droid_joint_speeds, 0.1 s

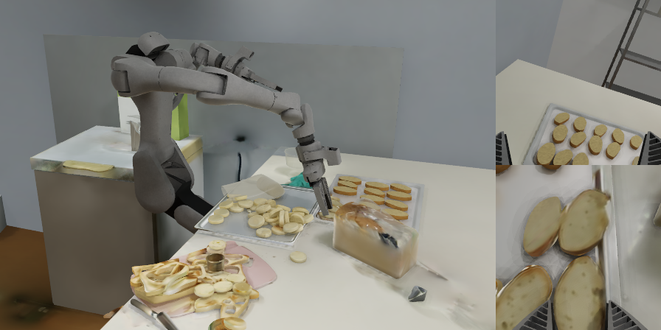R joints 10 -11 -117 -64 160 -27 -53, 646 -11 40, 33 -1 -94, -2 -100 1, 46. L joints 124 22 -91 -168 -148 56 55, 352 328 369, 94 0 -34, 11 -95 30, 119. Camera 972 -1659 803, -33 88 -34, 94 35 0

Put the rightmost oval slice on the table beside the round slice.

[-0.02, 0.01, 0.00, 0.02, -0.01, 0.00, 0.01, 0.61, 0.00, 0.00, 0.00, 0.00, 0.00, 0.00, 0.00, 0.01]
